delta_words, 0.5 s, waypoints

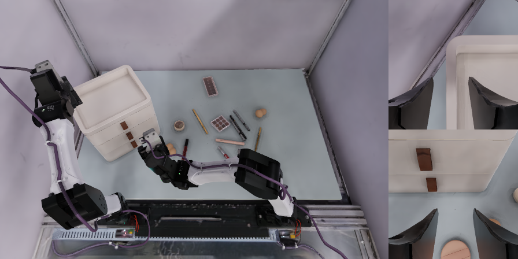R -191 816 413, -51 24 82, 85 -2 53, 44. L -465 644 509, -47 51 72, 83 -1 55, 44. Camera 949, -2 86 51, 100 2 0

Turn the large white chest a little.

R left 38 up 2 away 6 tipaway 2 cw 1 tipleft 3 close 1 L close 1
